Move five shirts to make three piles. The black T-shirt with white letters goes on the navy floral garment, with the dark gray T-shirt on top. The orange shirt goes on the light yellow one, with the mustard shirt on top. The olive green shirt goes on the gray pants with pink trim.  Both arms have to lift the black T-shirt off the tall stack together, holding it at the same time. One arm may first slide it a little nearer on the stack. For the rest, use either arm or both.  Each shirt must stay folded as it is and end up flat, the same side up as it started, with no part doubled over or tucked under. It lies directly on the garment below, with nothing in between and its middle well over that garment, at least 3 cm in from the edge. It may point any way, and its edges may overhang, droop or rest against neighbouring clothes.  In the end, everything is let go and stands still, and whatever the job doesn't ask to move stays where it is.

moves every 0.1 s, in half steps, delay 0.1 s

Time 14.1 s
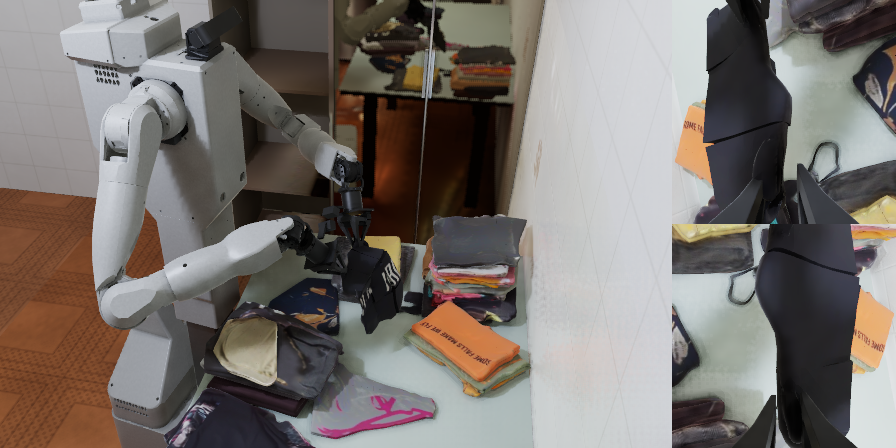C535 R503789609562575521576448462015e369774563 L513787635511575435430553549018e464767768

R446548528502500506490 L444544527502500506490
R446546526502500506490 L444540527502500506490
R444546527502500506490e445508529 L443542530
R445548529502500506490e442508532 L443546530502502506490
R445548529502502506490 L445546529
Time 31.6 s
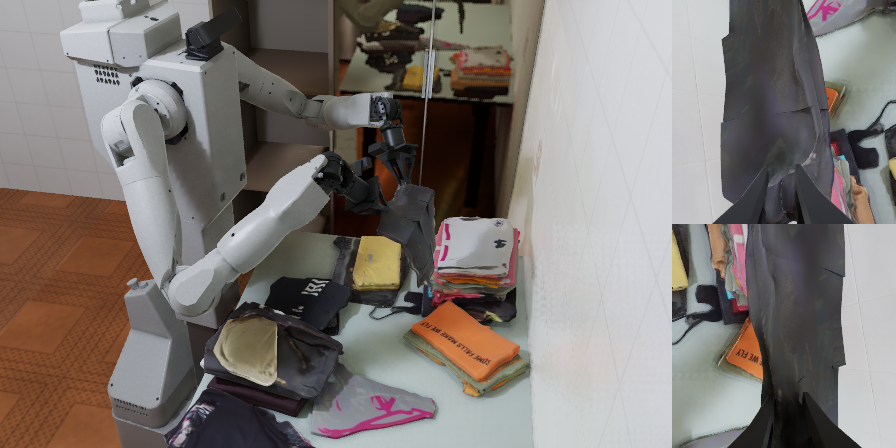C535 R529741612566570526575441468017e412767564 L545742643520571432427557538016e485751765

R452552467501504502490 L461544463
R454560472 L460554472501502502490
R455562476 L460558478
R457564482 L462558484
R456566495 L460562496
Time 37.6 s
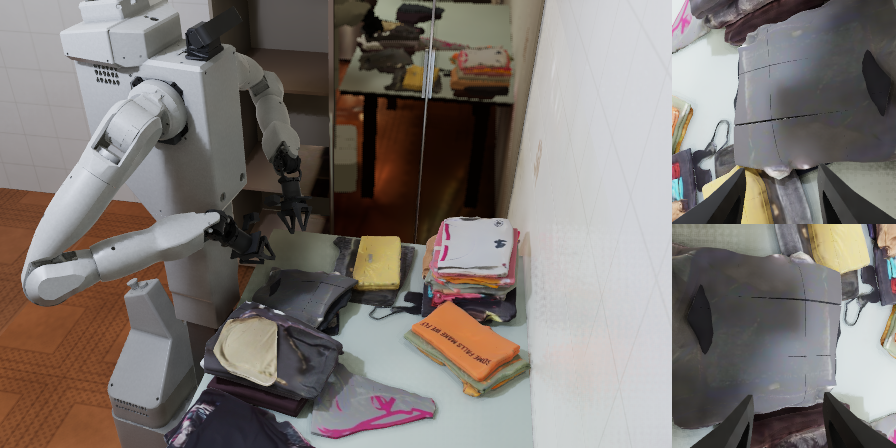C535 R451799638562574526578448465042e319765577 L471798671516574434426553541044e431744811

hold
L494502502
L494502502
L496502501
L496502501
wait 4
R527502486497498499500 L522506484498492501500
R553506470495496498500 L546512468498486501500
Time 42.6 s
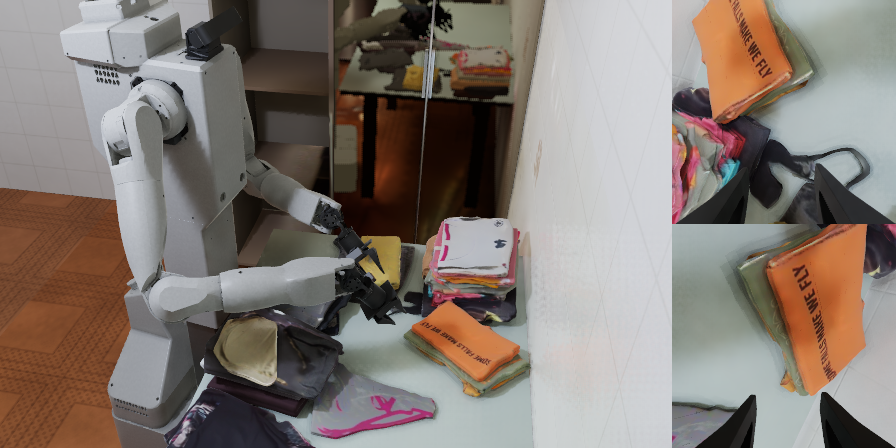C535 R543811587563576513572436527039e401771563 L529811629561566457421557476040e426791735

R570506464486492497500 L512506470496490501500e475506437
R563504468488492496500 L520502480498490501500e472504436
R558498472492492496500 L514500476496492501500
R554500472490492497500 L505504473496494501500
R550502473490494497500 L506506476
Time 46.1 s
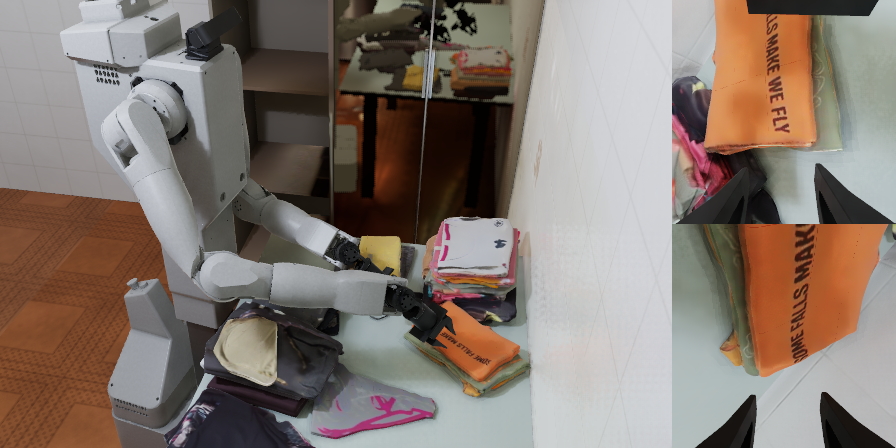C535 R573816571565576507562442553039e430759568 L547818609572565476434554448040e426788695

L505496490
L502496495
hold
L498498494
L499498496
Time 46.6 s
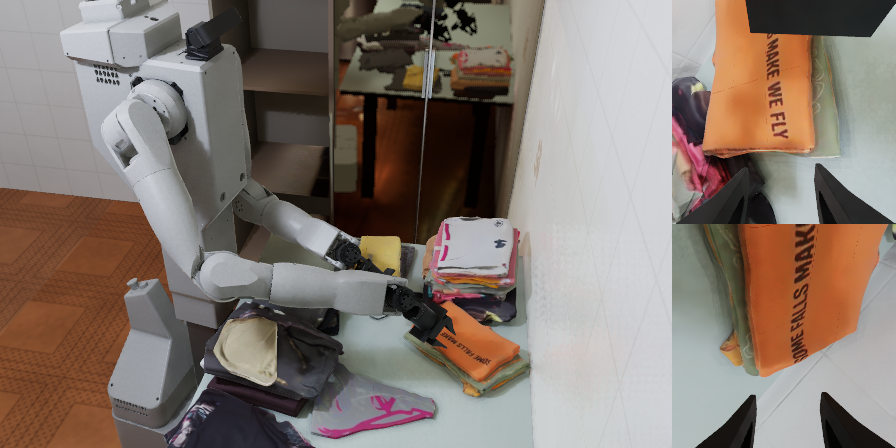C535 R573816571565576507562442553039e430759568 L547818608572565476434553446040e428787694

L499498496
L499500496
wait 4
R511516496499502496500 L511512494497502499500
R521532492498506494500 L521526488497506499500
R523540494496506495500 L525532487496506501500
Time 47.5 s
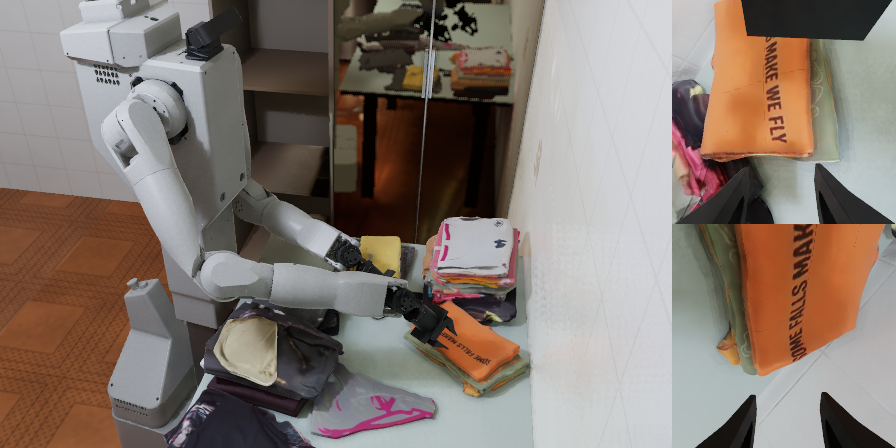C535 R574818570567574506561440552039e430759569 L548819607572564475434553447040e428787693

R523536504496504495500 L524528489
R524526506498504494500 L522522490497504499500
R524522502498504494500 L519520487496504500500e530496506
R522520501 L517518489e531496510
R519520499497504497500 L520516491498504501500
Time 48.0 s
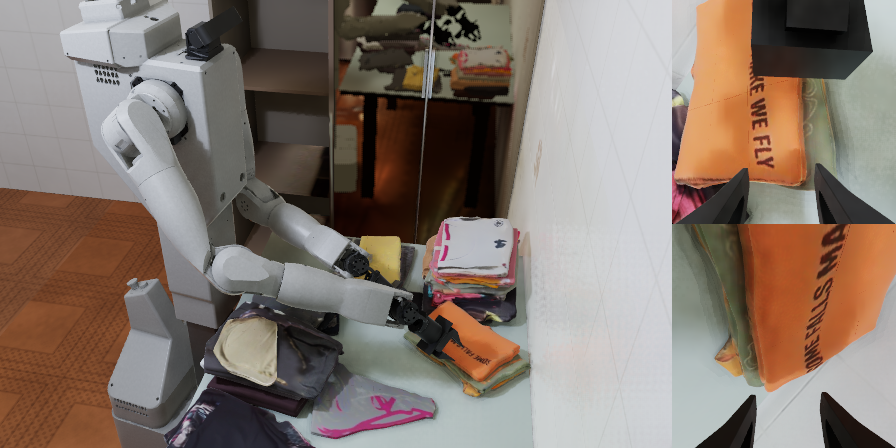C535 R579826569570571501561439551039e436759575 L552826602571564470432550447040e433785691

R518520502 L527520505499504498500
R518522504497502497500 L524524506
R518524504497502497500 L518528504
R519526506499502496500 L516528498498502501500e529494509
R519528510 L517528500e531496514
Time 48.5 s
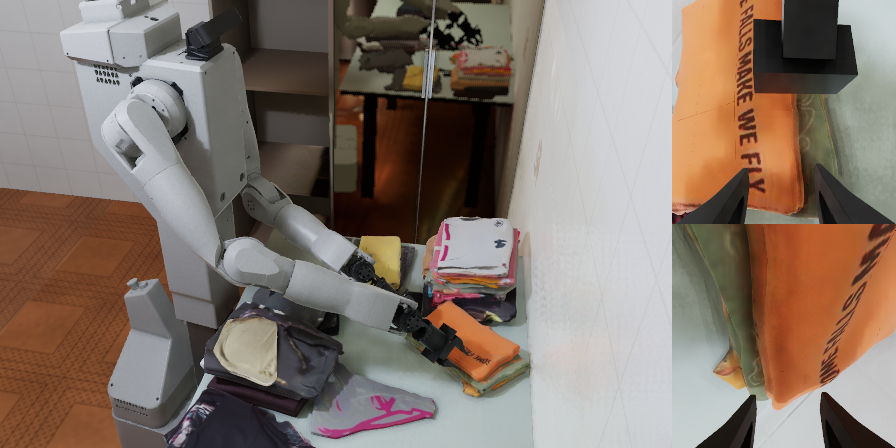C535 R583833567572569498560439551039e442758582 L556832601570563468431550448040e438784691

R515528512 L521526509
R511514513 L518518519
R509500512 L509508512
R502500506498500501461 L502502506500500500461
R500500504498500501461 L501500504500500500461
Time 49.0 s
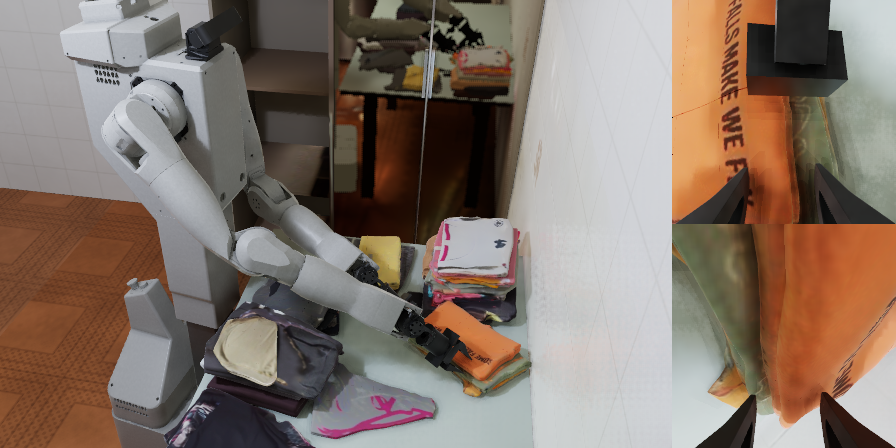C535 R586836568573568497560438550031e448755588 L559836602570563467431550448032e441784692

R498502505500500500477 L501504502501502502477
R499502503500500500490 L499506503501502502492
R498504501500500500491 L500506504501500502492
R498502501500500500491 L499506503501500502492
L499504503
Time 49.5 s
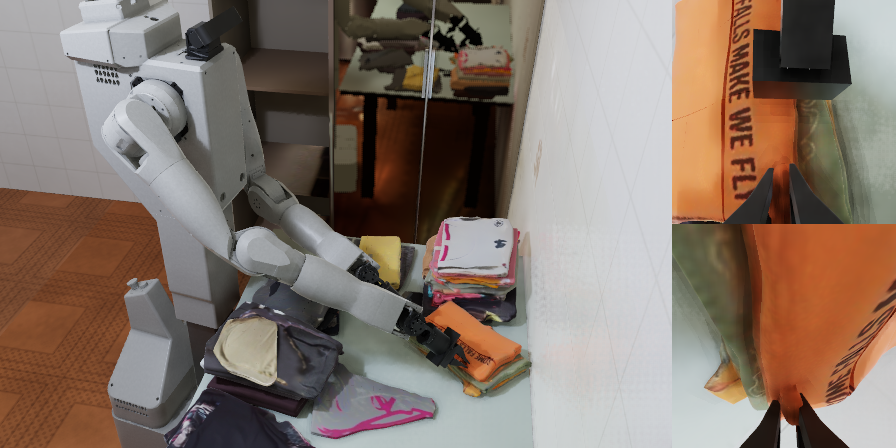C535 R586835568573568496561439551009e447755587 L560835602571562467431551448009e442784693

R497480503 L497480503
R496458501 L496458501
R499442503 L498442501
R498440494 L497432492e509504524
R500460496 L497456492e509502518
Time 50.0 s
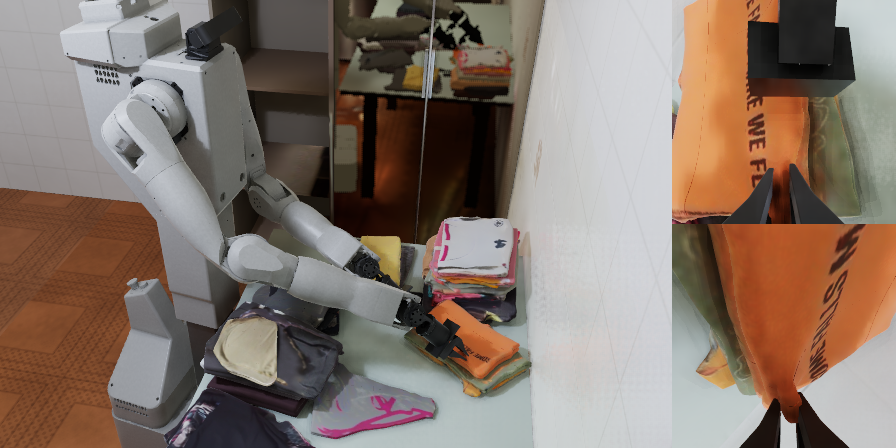C535 R585829569572569496561440552009e443757583 L559829604570564468430550448009e442784695

R500484496 L503480497
R503494497 L504494499
R501496497 L501496497
R501496497 L501496497
R501496497 L501494497
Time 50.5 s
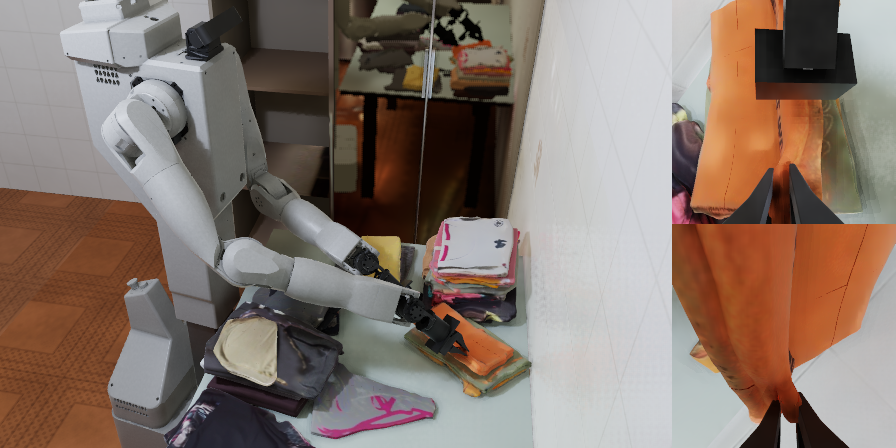C535 R585825569573569496560439552009e441757579 L559825603570563467431550448009e443784697

R501498497 L501494497
L501496497
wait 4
R503476501 L501476502
R506452504 L503452503
R503416501502502499491 L505418502499504498492
R496398495500504500491 L506394500499508496492
R477388479499512496491 L501382491499516496492
R459392464499520496491 L494382485499522496492
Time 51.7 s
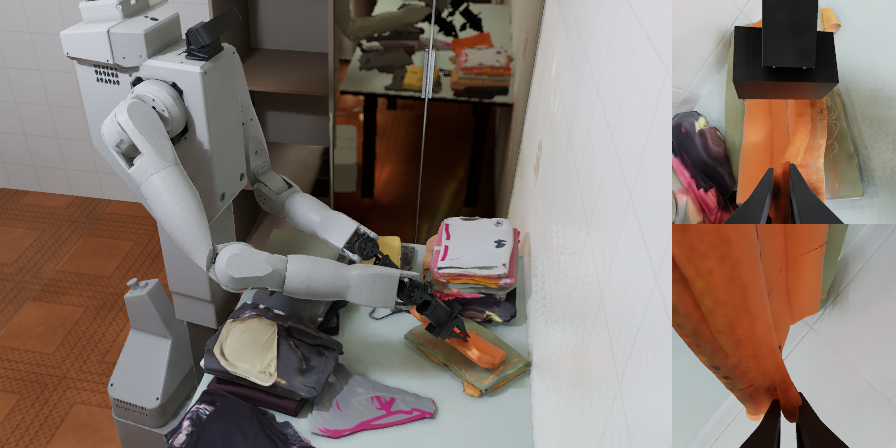C535 R584810569571570494563440549009e437758574 L557810603568564464428549451009e446784702

R443412478499528498491 L492400512499528498492
R433438503499532503491 L494418543500530500492e545492581
R448468538500526504491 L505454577503524501492e529496591
R468480565499518503491 L518478596502516499492
R475488571499514503491 L510492584500516500492
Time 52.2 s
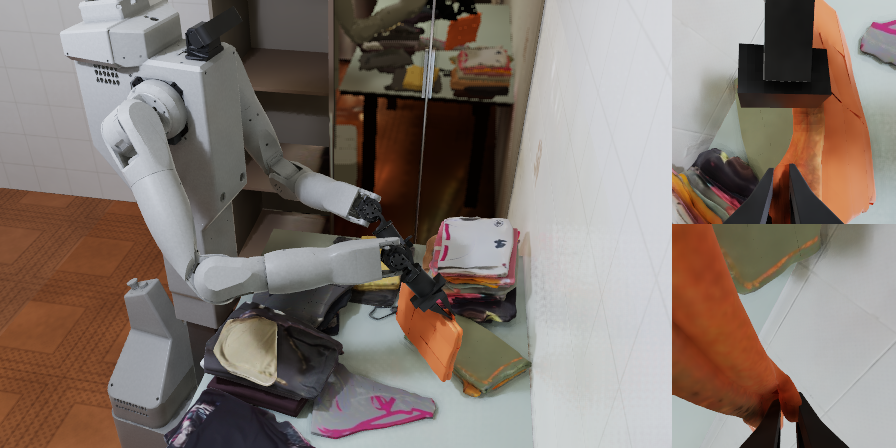C535 R571791568567570476574440532009e427761567 L554789607556564447417548470009e457782717

R478494572499514503491 L504498581501514502492
R481496569499516503491 L506494581501514502492
R481498569499514503491 L506494579501514502492e496496563
R485498574499512503491 L508498580501514502492e492496560
R481500571499514503491 L506502579501512504492
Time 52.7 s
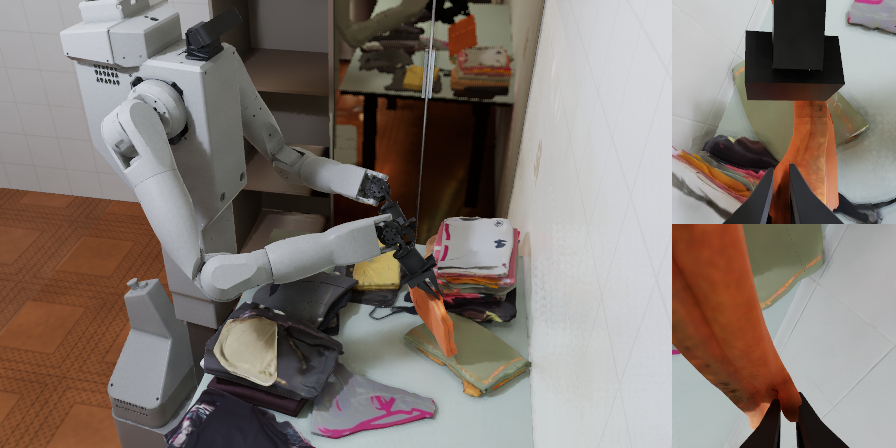C535 R566789584561572466579443522009e429764574 L556788626546565439413545482009e459780737

R483496570499514503491 L502504576501514504492
R485496574499512503491 L506502579501512502492
R488496577499512503491 L512498585500510500492
R487496575501512502491 L506500581501512502492
R490496576501510502491 L503504578501512504492
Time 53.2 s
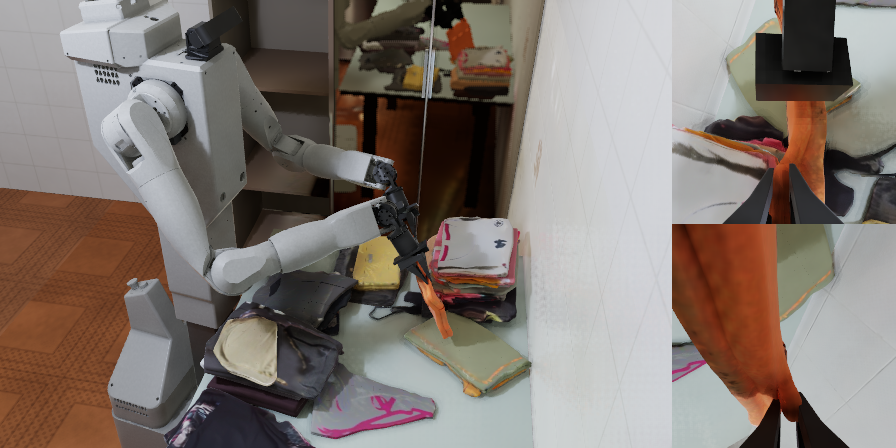C535 R561790601553573458583446512009e432766583 L556788644537566434410543493009e458778752

R490498576499510503491 L503504578501510502492
R490498576498510501491 L505502577501508502492
R495498579500508500491 L503504578501506502492
R495500579500506500491 L503506578501506502492
R494500577501506502491 L502506574501506502492
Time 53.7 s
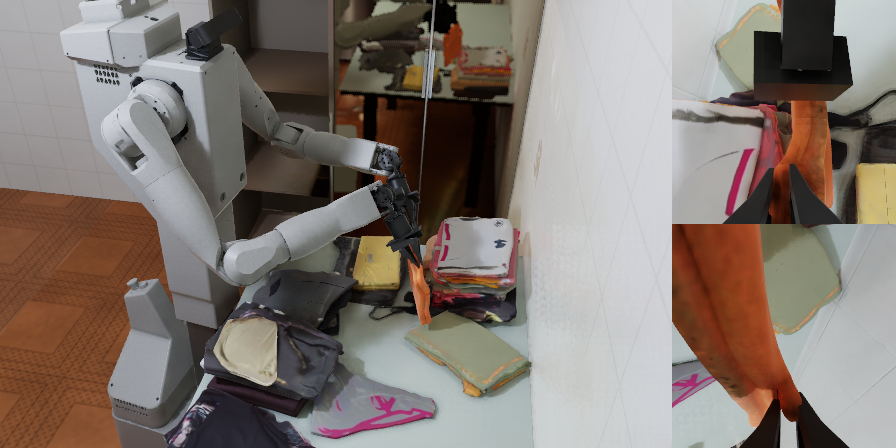C535 R557791619548574453585447504009e437768594 L557789662529566431409541501009e456773765

R495502579e509512571 L502510576501506502492
R499502579500502500491e506514579 L503510578
R499506584500502500491 L503510578501502502492
R494516581 L501514578
R497512578 L500514577
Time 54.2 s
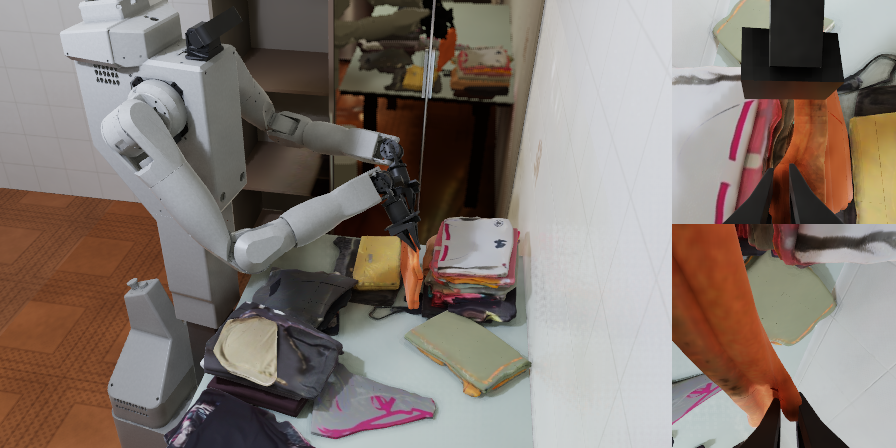C535 R557791637546574451585448501009e440769609 L557790680525566429409540505009e452769777

R500506575e500506577 L500514577
R499508577e496508582 L498512575
R493516586 L497514578
R494518581 L496514576
R484514572 L483518570
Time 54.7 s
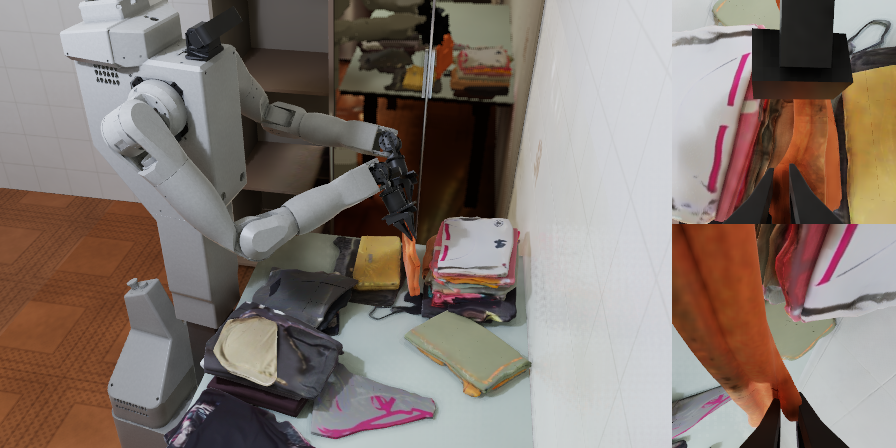C535 R556794655545574451586448501009e440770624 L557793698525566429409540505009e446765786

R474512569e480510561 L472520568
R481508541e488506532 L477514542e472484529
R477516542 L480516537
R462518529 L465512528
R446516526 L441516526
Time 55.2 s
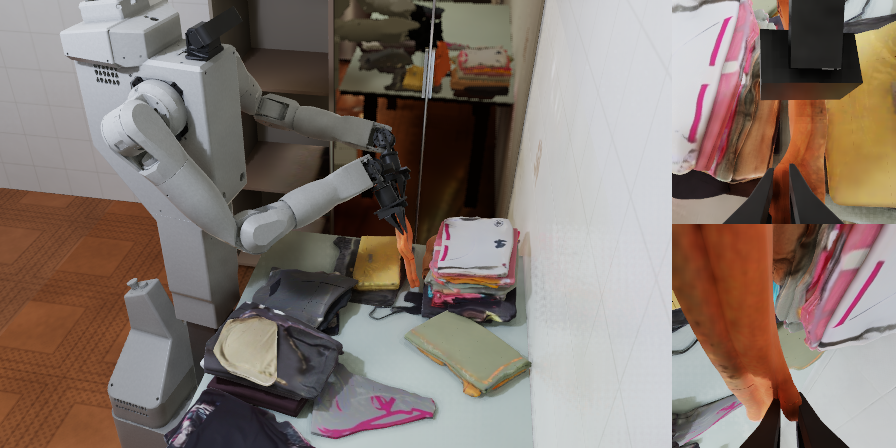C535 R550798668545575451586449501009e437771633 L552797711525567430408540505009e439761794

R441518524 L430530524
R430540513 L428536514
R429542503 L429538505
R440532499e431538515 L436532500
R448532498e426536531 L445532501
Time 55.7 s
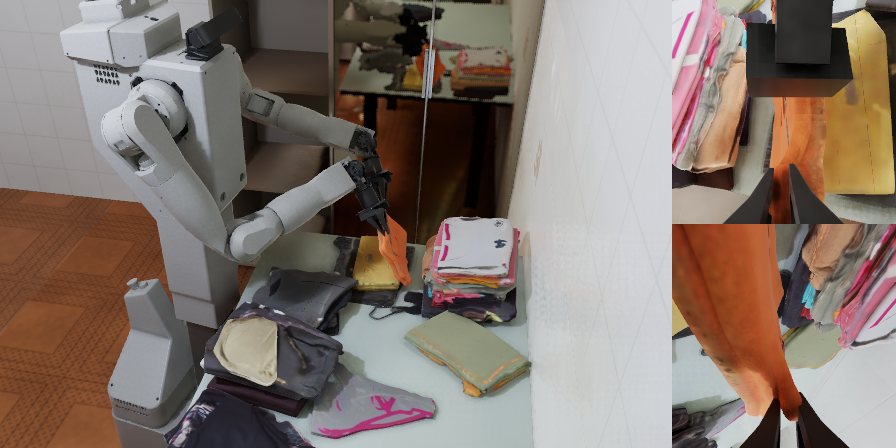C535 R536803672546574451585448501009e428777631 L537803715525567430408540506009e425759800

R448538502 L449534502
R446544505 L454538502
R453544500 L456540501
R463542497 L461538497
R464544496 L461542499
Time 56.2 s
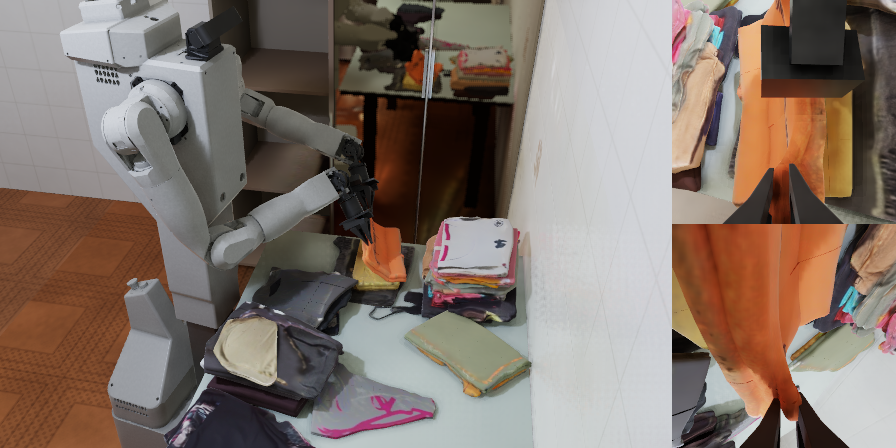C535 R525813672545575451586449501009e415784634 L526811715525567430408540505009e416759801

R467548497 L463546499
R465552498 L466550500
R470554498499502498491 L470554500500500500492
R482534498e483506495 L481534501e485508493
R483536500e485506495 L482532498
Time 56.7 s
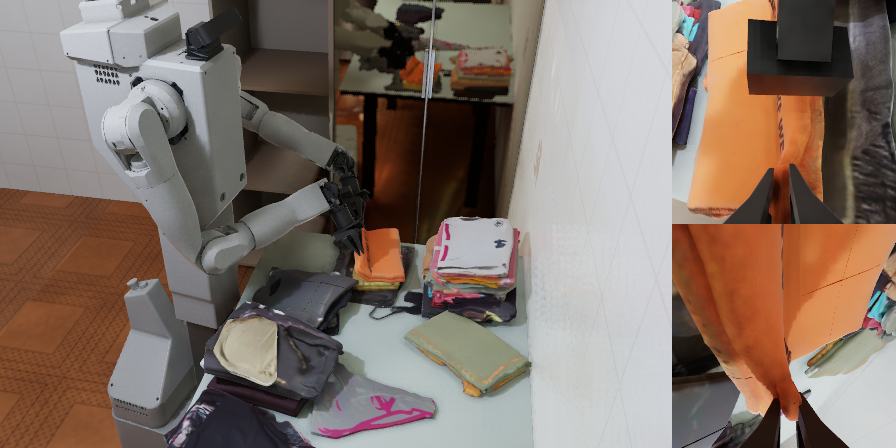C535 R518822672546574451585447500009e408787632 L519822715526566430409541505009e410761800

R485542499499498498491 L485538499499502496492
R485546499 L487544500500500494492
R485540499499500498491 L484540497
R487534499 L485530499
R494516500497498499529 L494514500500502500530
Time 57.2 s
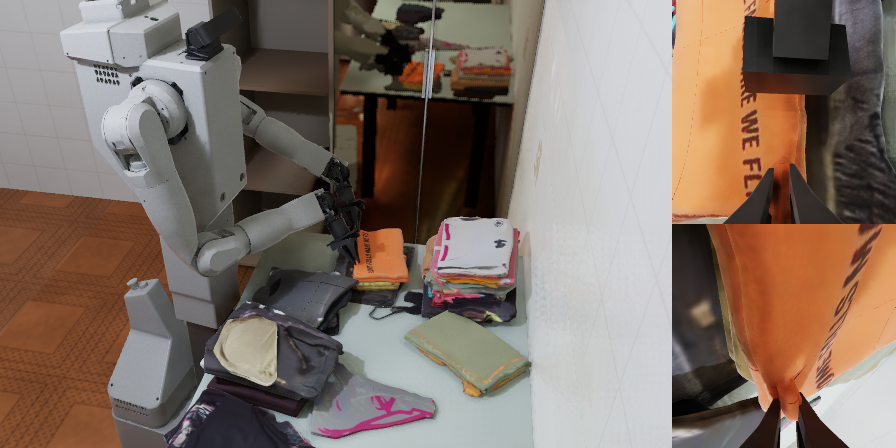C535 R515831672548573451583445499009e405788632 L517831715528565430410543504009e407763797

R498504501499498498529 L498506501499502498530
R497502499500500500522 L500502500500500500523
hold
hold
hold
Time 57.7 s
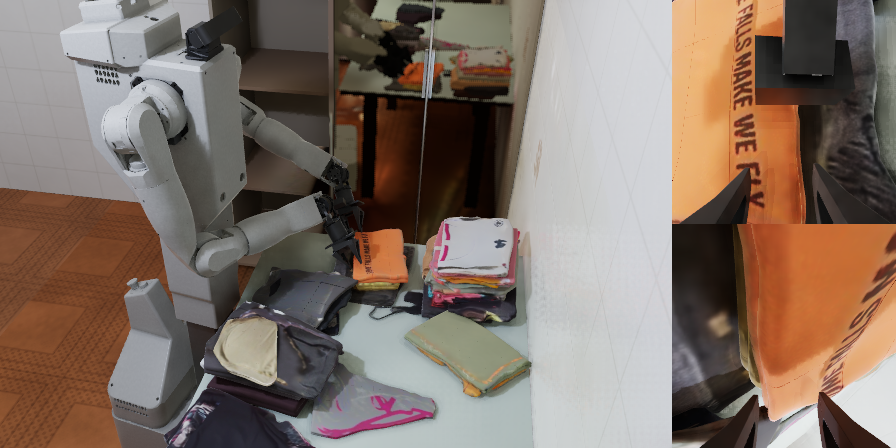C535 R515833672548572451583445500036e404788632 L516831715527565429410544506037e407763797

hold
Re510498488 Le497500499
R488484507 L491484510
R480466509 L480468520
R487430505 L480436509
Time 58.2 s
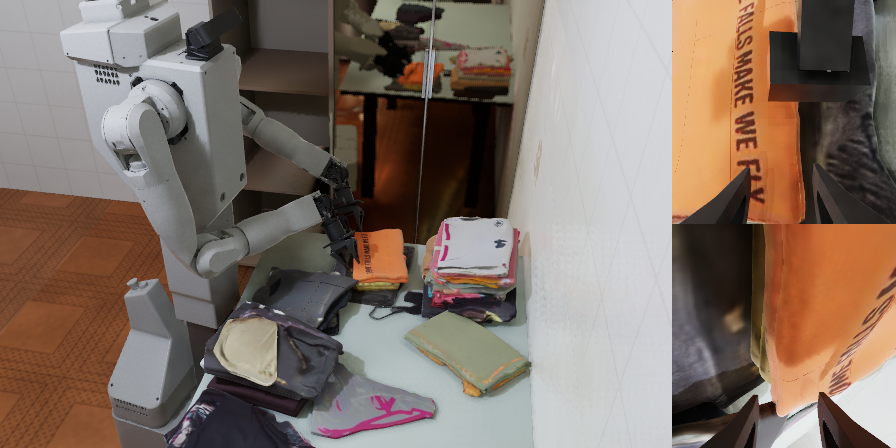C535 R513832672547573451584446500036e404788630 L515830716528565429410544505037e406762798

R492408495 L482414492
R500396483 L495396474
R509394473 L505390468
R512412474e496500512 L504412471
R510428481e489500528 L502430476
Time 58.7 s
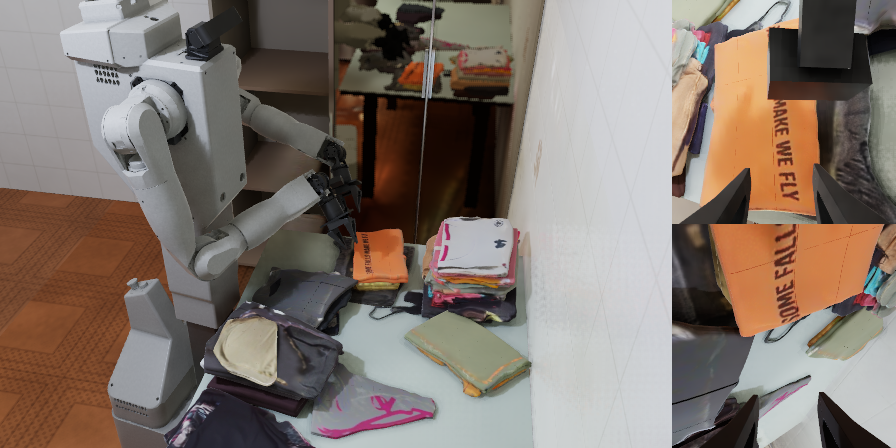C535 R512809669548573451584445500036e403788628 L514807712528565429410543504037e404757803

R502462499 L500466489
R492492518 L499490496
R493506515
R498502507
R498502507
